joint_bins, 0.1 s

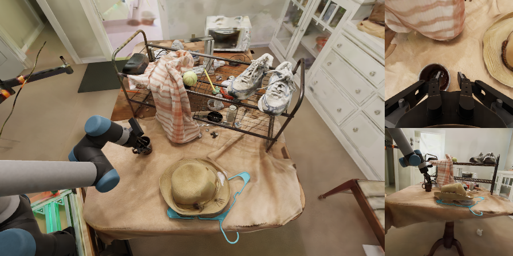R joints -166 -77 134 -172 -95 9, 468 229 100, 44 2 -90, 5 -100 1, 36. Camera 456 -267 849, 29 51 -81, 87 -49 -1

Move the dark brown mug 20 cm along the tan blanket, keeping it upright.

128 129 128 127 128 128 107
